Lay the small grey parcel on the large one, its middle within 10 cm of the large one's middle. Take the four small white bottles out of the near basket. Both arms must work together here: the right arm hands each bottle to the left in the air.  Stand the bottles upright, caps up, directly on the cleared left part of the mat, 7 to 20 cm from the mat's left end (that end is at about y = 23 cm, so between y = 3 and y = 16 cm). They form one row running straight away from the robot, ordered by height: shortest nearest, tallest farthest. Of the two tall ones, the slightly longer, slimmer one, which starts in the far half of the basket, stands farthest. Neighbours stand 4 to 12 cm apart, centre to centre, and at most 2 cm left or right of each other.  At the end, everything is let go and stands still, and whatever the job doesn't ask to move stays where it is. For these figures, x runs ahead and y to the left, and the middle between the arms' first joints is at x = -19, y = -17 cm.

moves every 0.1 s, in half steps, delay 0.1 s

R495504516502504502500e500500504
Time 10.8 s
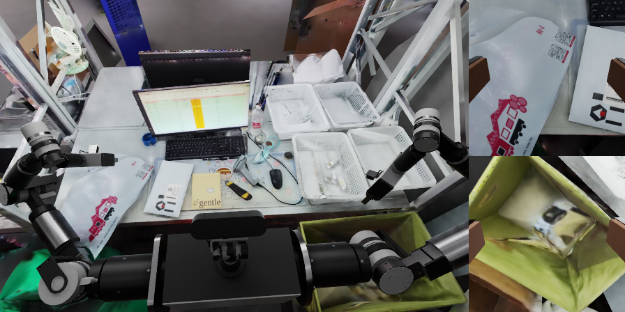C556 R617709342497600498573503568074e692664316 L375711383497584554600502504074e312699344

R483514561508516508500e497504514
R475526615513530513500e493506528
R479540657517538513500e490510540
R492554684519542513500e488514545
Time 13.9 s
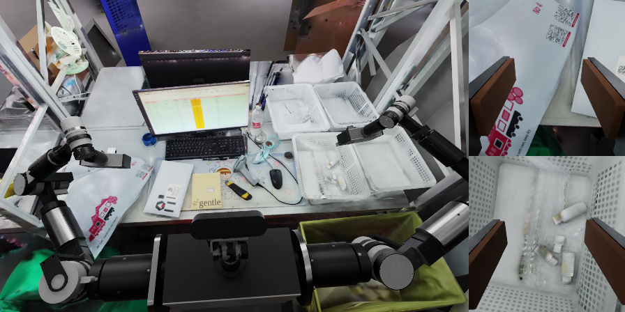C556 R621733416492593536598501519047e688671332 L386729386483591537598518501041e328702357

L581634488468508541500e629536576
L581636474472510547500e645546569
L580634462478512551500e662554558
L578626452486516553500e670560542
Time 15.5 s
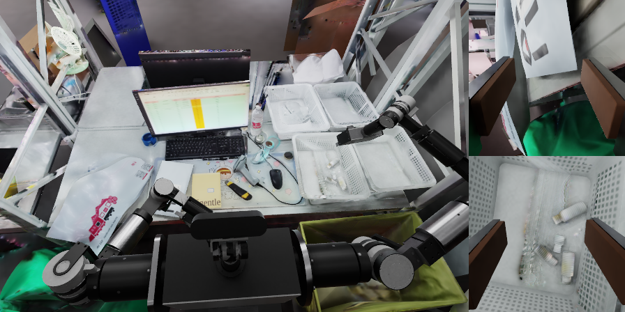C556 R621733416492593536598501519047e688671332 L433790357424537553531593479041e427735363

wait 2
L494504510502500504500
L485508517506500508500
L483510519506500508500
L489506514504500506500e486520499
L487502511e478520503
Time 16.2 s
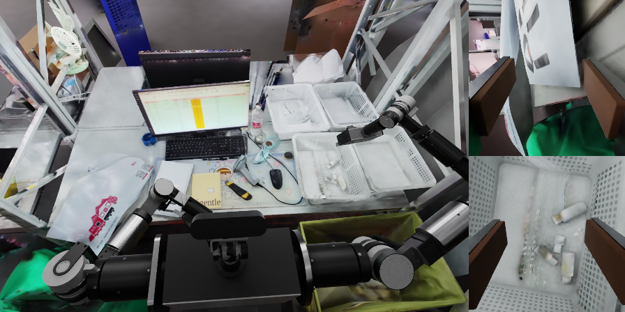C556 R621733416492593536598501519047e688671332 L431791360422531554525595483041e426735363

L479506513
L477502517
L485500511
L494500504500500500460
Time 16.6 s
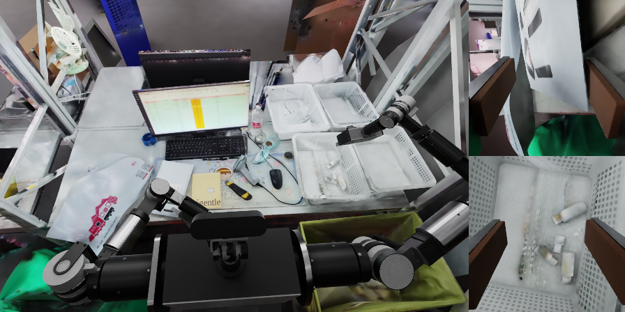C556 R621733416492593536598501519047e688671332 L427792363422531554525595483041e422737364

L498500500500500500460e494508500
L500500500500500500483
hold
hold
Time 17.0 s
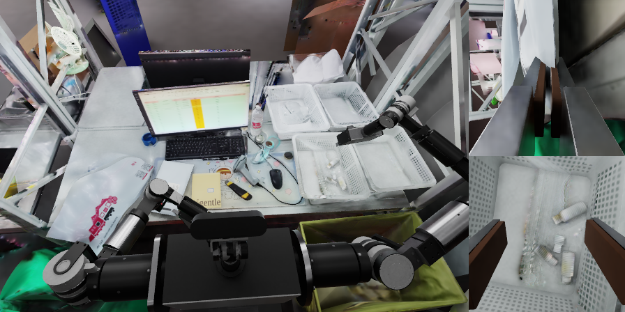C556 R621733416492593536598501519047e688671332 L426792363422531554526595483003e421737365

hold
Re500500500 Le504490502
L494470504500500502498
Re500500500 L494468504e502472508
Re500500500 L500494502e514472505
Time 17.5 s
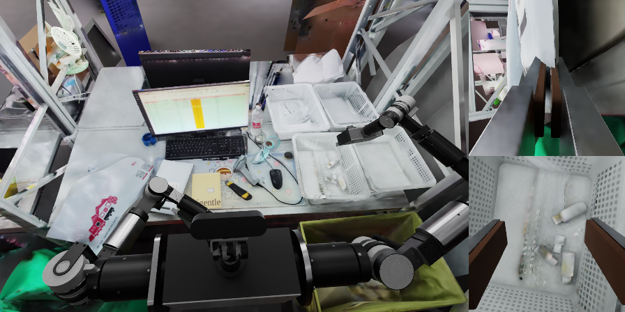C556 R621733416492593536598501519047e688671332 L426788363421530554525595482003e421734366

L496468504504500502498
Re500500500 L494468504e504472506
Re500500500 L498494502e510474502
L486468503502498502498
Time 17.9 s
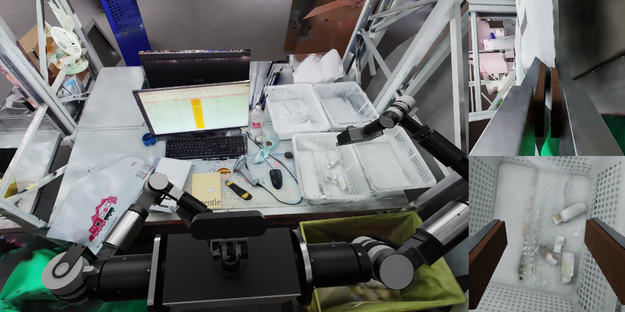C556 R621733416492593536598501519047e688671332 L425784364421529554524596483002e422728367

Re500500500 L486468503e494470510
L482462505502498500499
Re500500500 L486468503e492470510
L472466505502494500499
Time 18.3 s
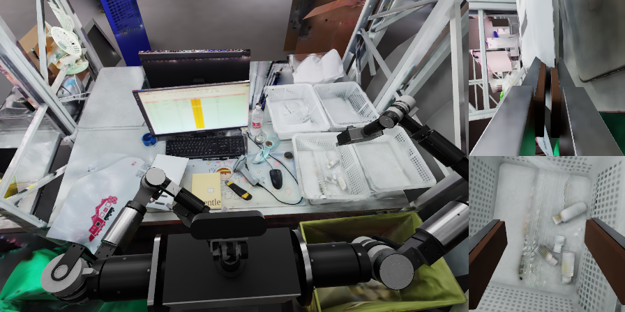C556 R621733416492593536598501519047e688671332 L422777365420528554523596484002e419722369

Re500500500 L474470503502494500499e483470511
L468466505502492500499
Re500500500 L474472503e484468509
L468468503502494500499
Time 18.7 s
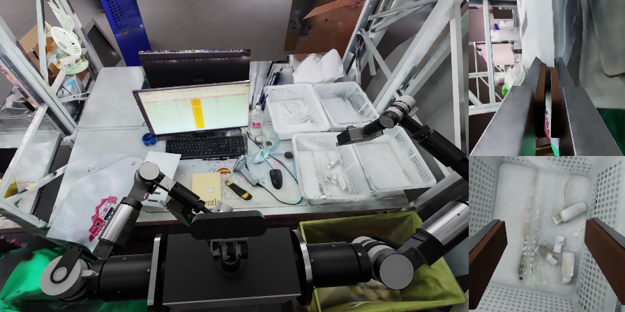C556 R621733416492593536598501519047e688671332 L415770365417527550523596486002e415715372

Re500500500 L474470503e482466509
L466466504500494500499
L472472503
L494494502
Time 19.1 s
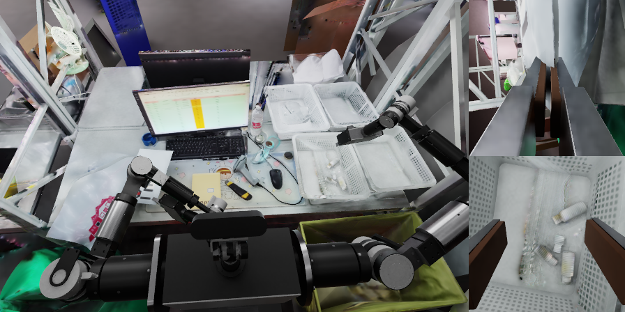C556 R621733416492593536598501519047e688671332 L408763366416526547523597487002e410710374

hold
hold
L478502499502494500499e482502505
L424510496500478498499e427506515
L366518488498462496499e365512518
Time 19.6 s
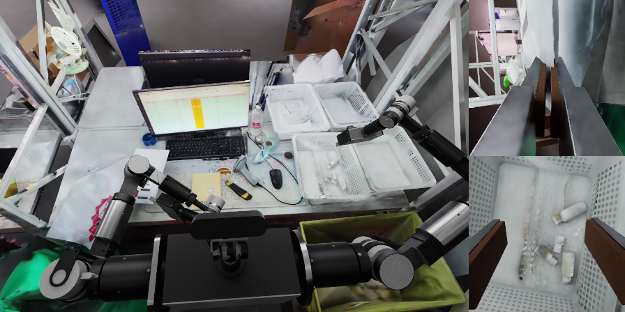C556 R621733416492593536598501519047e688671332 L401764366413527540524596489002e399710375

L335520470500452496499e327516508
L334520452500450498499e322518492
L364516446498456498499e349516481
L418508458500472498499e405508482
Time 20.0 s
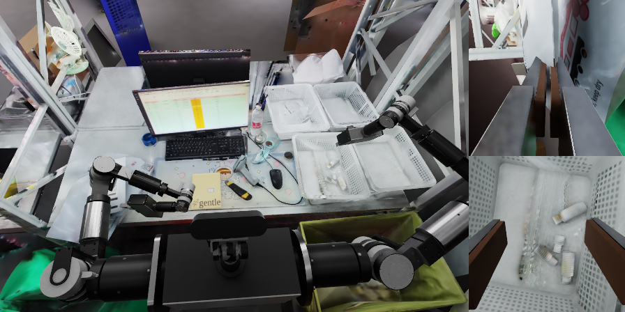C556 R621733416492593536598501519047e688671332 L367768357405529507529596498002e371713375

L469502483500490500499e466502492
L494500498
hold
hold
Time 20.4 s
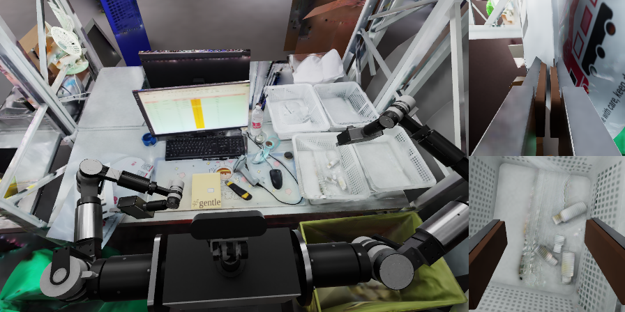C556 R621733416492593536598501519047e688671332 L363768355404529503529596499002e362714373

hold
L500512498
L500524500
L500526500
L500524498
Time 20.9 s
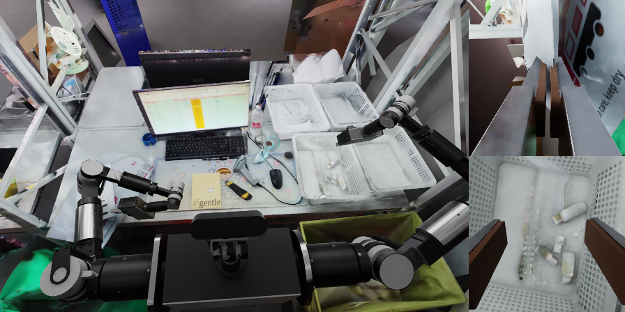C556 R621733416492593536598501519047e688671332 L363772355404529503529596499002e362716373

L500518500
L500510500
L500504500500500500536e496514498
L500502500500500500536e496512498
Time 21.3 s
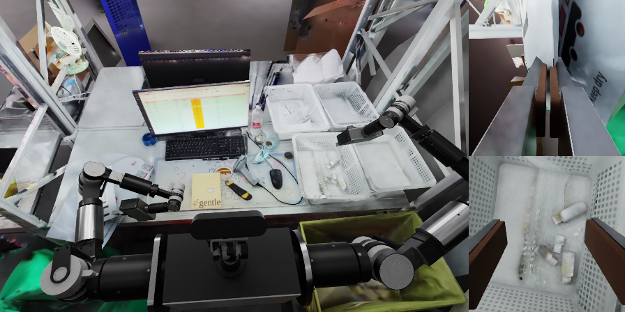C556 R621733416492593536598501519047e688671332 L363775355404529503529596499020e362718373

L500502498500500500517
hold
hold
hold
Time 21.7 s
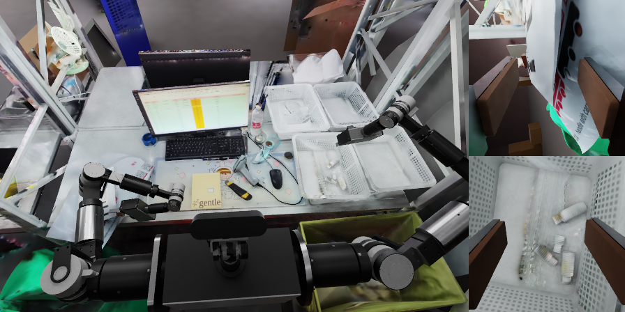C556 R621733416492593536598501519047e688671332 L363775355404529503529596499037e363719373

L512496499
L520494499
L520494501
L520494501
L518496499
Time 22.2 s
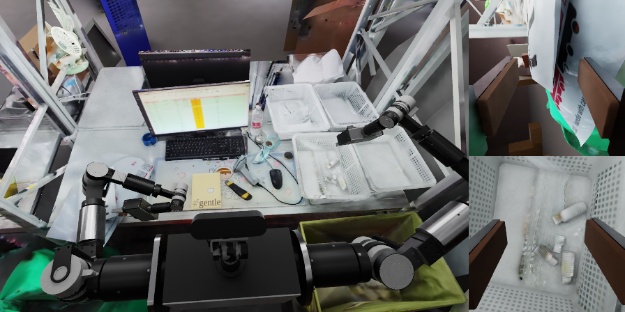C556 R621733416492593536598501519047e688671332 L368774355404529503529596499037e366719374

L516496499
L514496501
L512496501
L512496499
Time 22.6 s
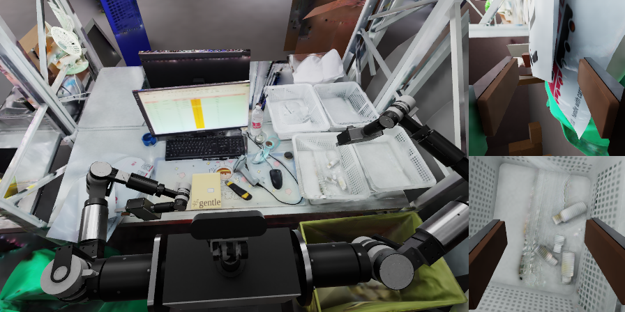C556 R621733416492593536598501519047e688671332 L371773354404529503529596499037e369719374

L510498498
L508498500
L508498500
L506498500
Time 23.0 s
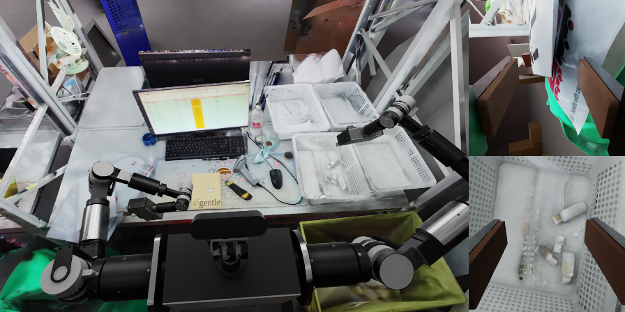C556 R621733416492593536598501519047e688671332 L373772354404529503529596499037e371719375

L514490499
L524480499
L514488501
hold
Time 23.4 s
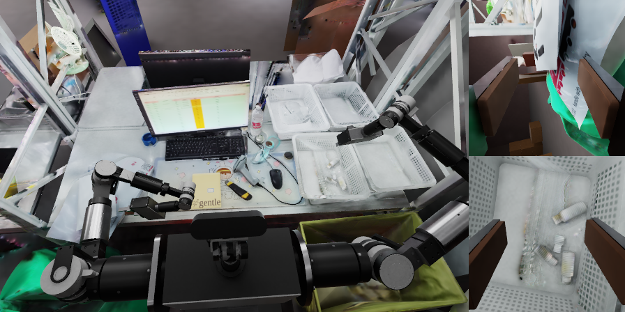C556 R621733416492593536598501519047e688671332 L376770354404529503529596499037e373719375

hold
hold
R504524504496504500500e498506510
R514582509482510499500e491522532
R524648505468518501500e484544553
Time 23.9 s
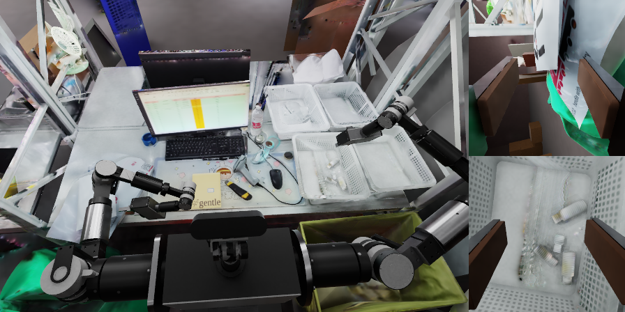C556 R622741417494595531599501515047e686675336 L376770354404529503529596499037e373719375

R530692491460522498500e481564563
R535702474460522496500e479572563
R532674465466518494500e482566547
R521612471478510495500e487546531
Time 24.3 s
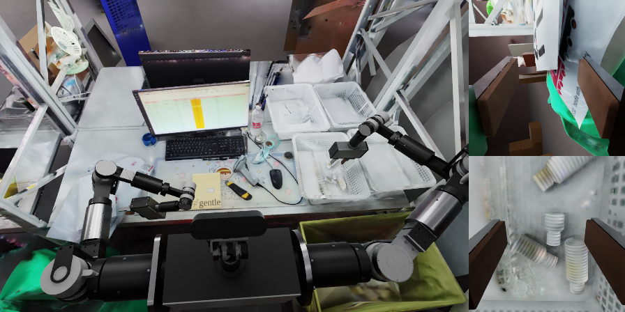C556 R629782413499600504600501498047e683685346 L376770354404529503529596499037e373718375

R507542486492504500500e495518512
R502506498
hold
hold
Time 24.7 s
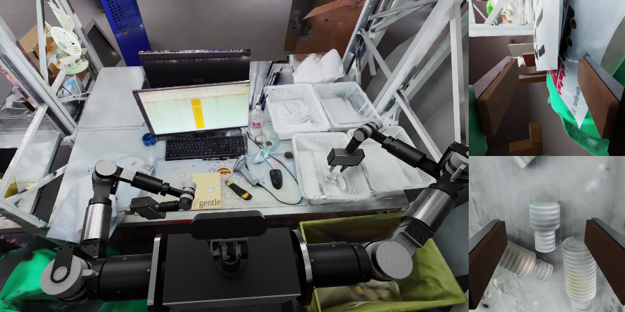C556 R630787412499600500600501496047e682690349 L376770354404529503529596499037e373718375

hold
R500512500500500500495
R500524500500500500495
R500528498
R500528500
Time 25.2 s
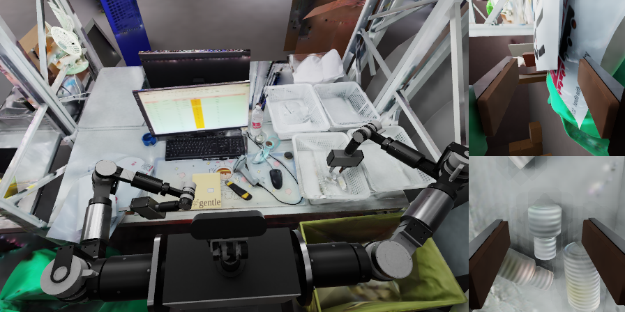C556 R630791412499600500600501497043e682691349 L376770354404529503529596499037e373718375

R500528500498498500500
R500522500
R500516500 Le506488502
R500512498 Le506486502
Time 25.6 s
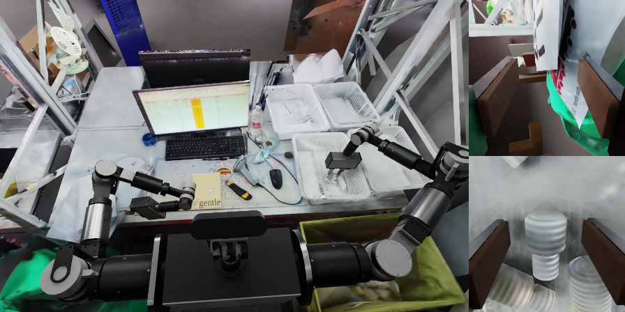C556 R630796412499600500600501497043e681693351 L376770354404529503529596499037e373718375

R500506498500500498460
R500502500500500498460
R500500500500500500478
R500500500500500500478
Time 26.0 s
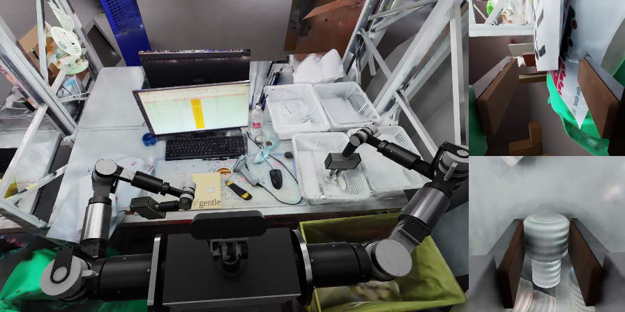C556 R630797412500600500600500497023e681693351 L376770354404529503529596499037e374716375

R500500500500500500478
R494458500 L534478508505496484500
R490414500498502502490 L567456517509494468500
R462416496496510504490 L575450521510494466500
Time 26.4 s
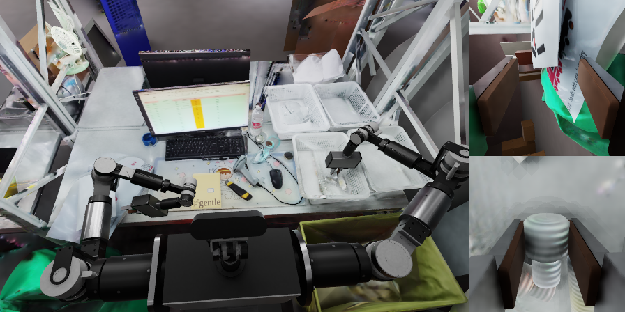C556 R629788411500600498600500497023e680690351 L383765356409540502541591503037e375711376

R434430493492514506490 L575450521510494466500
R424436490490514508490 L573448521510494466500
R422438490488516507490 L573448519510494466500
R420440488488516507490 L575450519510494466500
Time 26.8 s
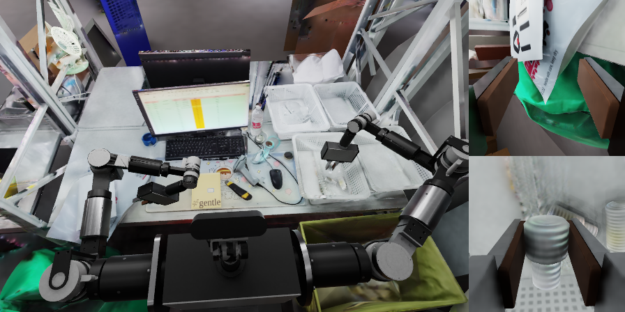C556 R614773408494599490599504484023e675685355 L400754360422563501563577512037e377698376

R420440488490516508490 L575450521512494466500
R422440488488516507490 L575448521512494466500
R420442490488516507490 L575448519510494466500
R420442490490514506490 L575450519510494464500
